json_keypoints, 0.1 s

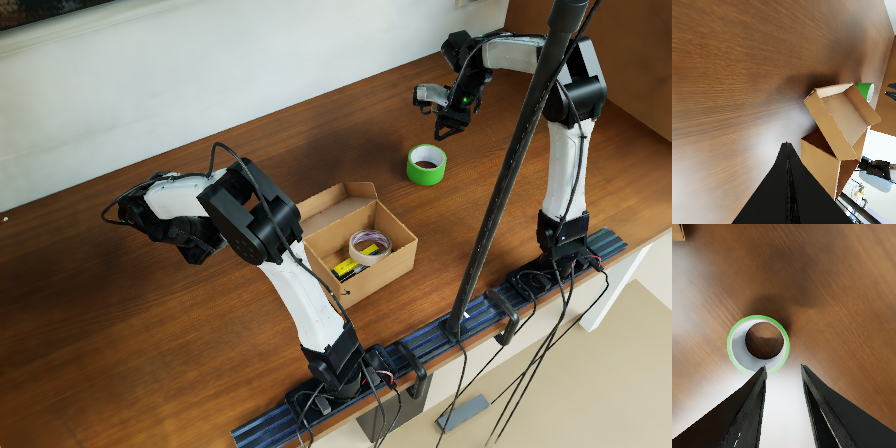R 399 -249 104, 20 24 -95, 76 -64 0, 36. L 355 308 99, 17 -60 -78, 4 -79 61, 0. Camera -395 496 1045, 55 -32 -77, -50 -86 0
{"right": {"points": [375.1, -278.3, 217.5, 377.8, -231.3, 103.7, 420.3, -267.2, 103.5]}, "left": {"points": [335.0, 379.8, 192.7, 355.5, 299.8, 105.1, 354.8, 315.6, 92.8]}}

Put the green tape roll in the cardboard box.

{"right": {"points": [377.8, -284.1, 211.2, 379.4, -234.7, 98.3, 422.8, -270.0, 97.3]}, "left": {"points": [335.0, 379.8, 192.8, 355.5, 299.8, 105.1, 354.8, 315.6, 92.9]}}
